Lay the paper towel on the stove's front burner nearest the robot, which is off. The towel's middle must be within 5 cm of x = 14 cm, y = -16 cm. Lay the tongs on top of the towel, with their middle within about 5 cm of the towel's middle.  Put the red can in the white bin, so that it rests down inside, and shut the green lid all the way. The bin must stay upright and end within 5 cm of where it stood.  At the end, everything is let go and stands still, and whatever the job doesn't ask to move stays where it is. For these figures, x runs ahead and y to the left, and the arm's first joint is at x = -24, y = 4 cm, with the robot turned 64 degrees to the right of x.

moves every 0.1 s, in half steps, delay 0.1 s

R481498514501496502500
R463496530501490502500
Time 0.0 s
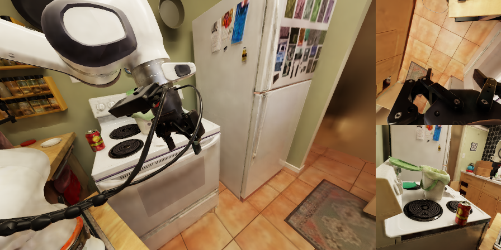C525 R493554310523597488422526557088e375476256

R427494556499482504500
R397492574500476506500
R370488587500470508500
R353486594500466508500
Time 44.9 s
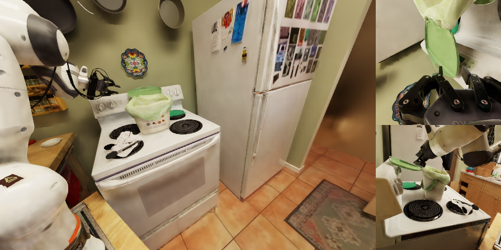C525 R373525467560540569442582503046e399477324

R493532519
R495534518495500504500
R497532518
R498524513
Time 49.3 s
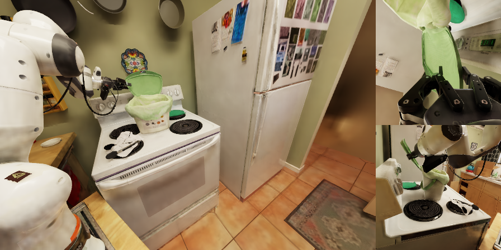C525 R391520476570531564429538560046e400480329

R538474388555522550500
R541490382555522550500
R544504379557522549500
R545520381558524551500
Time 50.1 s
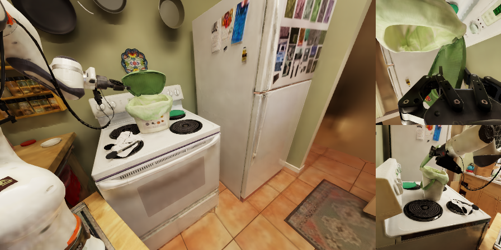C525 R404524444570535562452460578046e395468296

R512552417530528562505
R501550430524528557506
R494550441522528552500
R484542457516522539500
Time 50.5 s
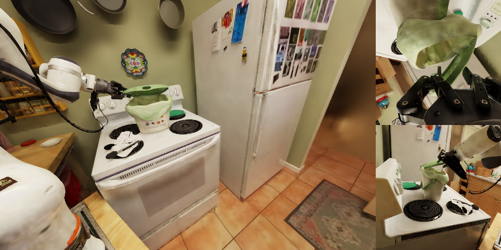C525 R407532432569547555479441578052e393467288

R478536469513514529500
R467528481510508520500
R458522486506502513500
R448516487505500509500
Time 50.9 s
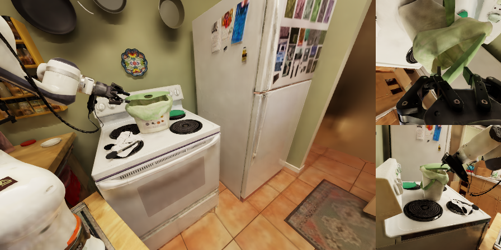C525 R406537428567551553489436576052e392467285

R441510487504498507500
R438502488
R437498486
R451496490
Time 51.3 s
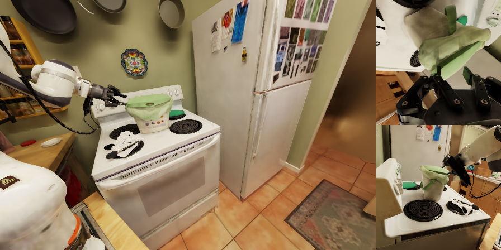C525 R400538426566552554490435575052e392467283

R465496494e487502498
R474498498e488502502
R481498500
R484498501
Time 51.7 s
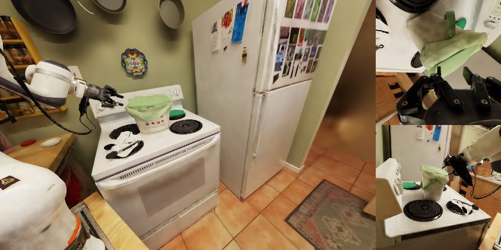C525 R398538425566552554490435575052e391467282

R484496503
R484496503
R489494504
R494494506
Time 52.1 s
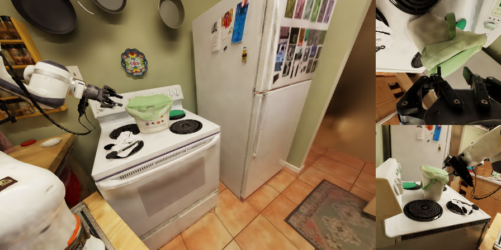C525 R396538425566552555490435575052e390467282

R498494507
R500496506
R499500504
R499502504
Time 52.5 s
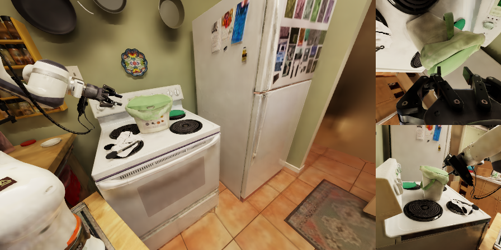C525 R396537425566552555490434574052e390467282

R499504503
R499504503
R499506503
R499504503
R499504503
hold
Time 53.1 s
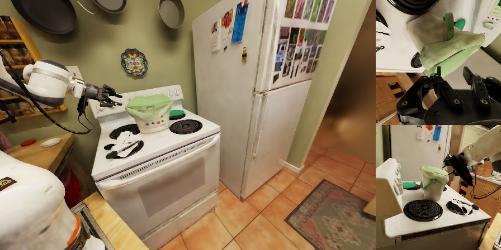C525 R396538426566552555490434575052e390467283

hold
hold
R491486492499500498508
R483472486499500498508
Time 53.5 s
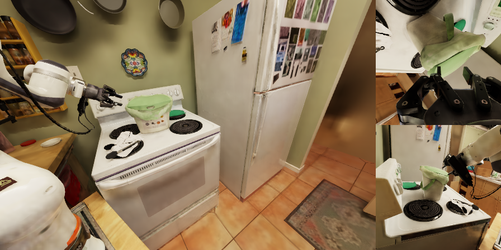C525 R396537426566552554491434575057e390467282

R469450474499500498519
R460430464499498498513
R457420457499498498522
R458416454501498497512
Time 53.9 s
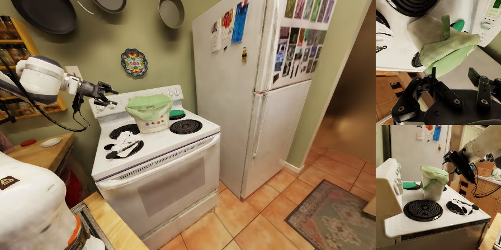C525 R390529423565553554491434575078e389467279

R470430459501498496515e478510442
R479446465501498496507e479510452
R492468475499500496505
R503480484
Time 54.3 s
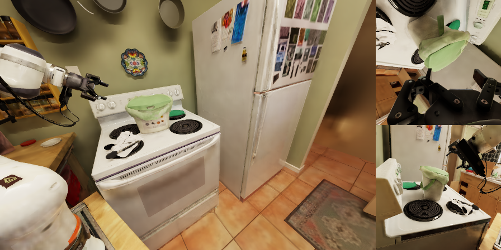C525 R385522419565552555491434575088e388468275

R510488491
R511492495
R509492495
R507492496
